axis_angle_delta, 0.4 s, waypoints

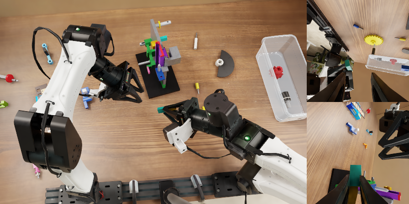R 204 -9 199, 47 76 -46, 48 21 85, 15. L 252 71 220, -29 -64 -71, 96 -19 -22, 34. Camera -41 47 891, 37 -2 -93, -8 -100 -1

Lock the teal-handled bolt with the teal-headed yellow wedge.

right position: 0.0 0.0 0.0; rotation: -0.67 0.74 0.00 0.1; gripper: 0.0
left position: -1.2 -2.4 0.0; rotation: -0.02 0.95 0.30 12.8; gripper: 3.4
